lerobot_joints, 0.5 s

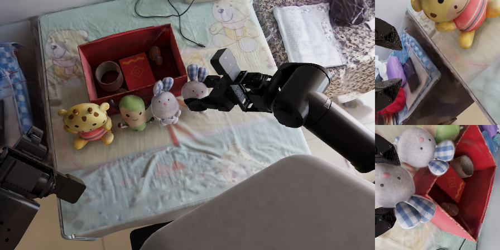R joints -24 -35 36 -105 -42 51 7, 502 -65 76, 49 54 -69, 67 -74 -11, 61. L joints -5 74 -31 -129 -71 13 -74, 433 389 163, 54 35 -77, -67 74 -13, 49. Camera 150 38 868, 31 -8 -95, -25 -97 0
{"right_j1.pos": -23.7, "right_j2.pos": -34.8, "right_j3.pos": 36.0, "right_j4.pos": -104.5, "right_j5.pos": -41.6, "right_j6.pos": 51.0, "right_j7.pos": 6.5, "right_grip.pos": 66, "left_j1.pos": -4.5, "left_j2.pos": 74.3, "left_j3.pos": -31.1, "left_j4.pos": -128.8, "left_j5.pos": -70.8, "left_j6.pos": 13.5, "left_j7.pos": -74.4, "left_grip.pos": 53}

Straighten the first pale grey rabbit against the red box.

{"right_j1.pos": -23.3, "right_j2.pos": -35.0, "right_j3.pos": 36.1, "right_j4.pos": -104.6, "right_j5.pos": -41.1, "right_j6.pos": 50.6, "right_j7.pos": 6.4, "right_grip.pos": 97, "left_j1.pos": -4.5, "left_j2.pos": 74.3, "left_j3.pos": -31.1, "left_j4.pos": -128.8, "left_j5.pos": -70.8, "left_j6.pos": 13.5, "left_j7.pos": -74.4, "left_grip.pos": 54}
